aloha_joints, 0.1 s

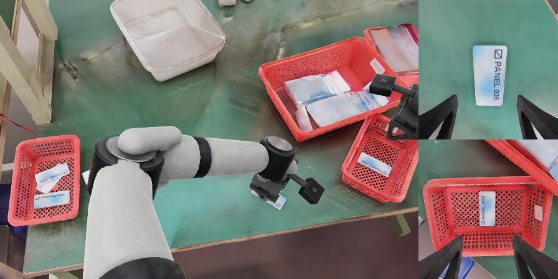R joints -43 83 -47 -112 29 50 -47, 397 -382 163, 11 10 -99, 73 -68 1, 51. L joints -66 4 -96 -86 -5 34 -55, 355 -94 43, 0 0 -100, -72 69 0, 59. Camera 24 112 850, 52 -9 -85, -17 -98 0
[-1.153, 0.072, -1.672, -1.501, -0.079, 0.586, -0.956, 0.66, -0.752, 1.455, -0.815, -1.952, 0.512, 0.871, -0.818, 0.57]

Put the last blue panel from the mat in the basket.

[-1.125, 0.061, -1.680, -1.480, -0.091, 0.582, -0.945, 0.66, -0.752, 1.455, -0.815, -1.952, 0.512, 0.871, -0.818, 0.57]
